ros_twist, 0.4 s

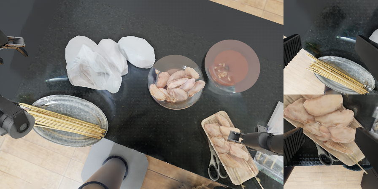R 448 -430 111, -4 -3 -100, -1 -100 3, 72. L 445 416 165, -9 -1 -100, 65 -76 -5, 75. Camera 371 -88 832, 16 6 -99, 35 -94 0

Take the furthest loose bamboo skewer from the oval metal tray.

right_twist: {linear: {x: 0.076, y: 0.085, z: 0.001}, angular: {x: -0.02, y: 0.04, z: 1.22}}
right_gripper: {position: 0.072}
left_twist: {linear: {x: -0.092, y: 0.004, z: -0.052}, angular: {x: -0.30, y: 0.09, z: 0.59}}
left_gripper: {position: 0.046}
